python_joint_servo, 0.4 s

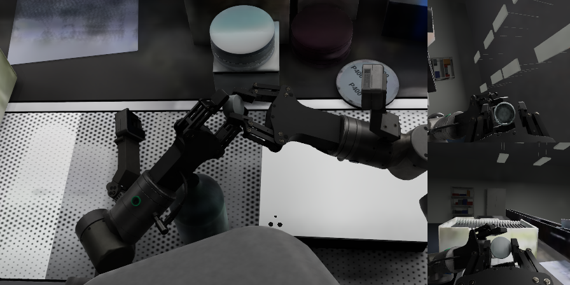R joints -1 25 0 -101 39 -6 58, 421 -108 340, 41 85 35, 89 -46 8, 30. L joints -13 8 25 -90 -125 45 -6, 429 -97 335, 32 -84 45, 0 47 88, 44. Camera 4 -4 948, 52 -8 -85, -29 -95 -9
right.servo_j([-0.024, 0.434, -0.007, -1.770, 0.687, -0.097, 1.006])
right.gripper.move(0.030)
left.servo_j([-0.218, 0.145, 0.435, -1.579, -2.176, 0.783, -0.102])
left.gripper.move(0.044)

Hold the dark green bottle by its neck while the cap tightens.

right.servo_j([-0.020, 0.451, -0.007, -1.777, 0.679, -0.071, 1.006])
right.gripper.move(0.000)
left.servo_j([-0.164, 0.207, 0.402, -1.614, -2.121, 0.810, -0.163])
left.gripper.move(0.046)
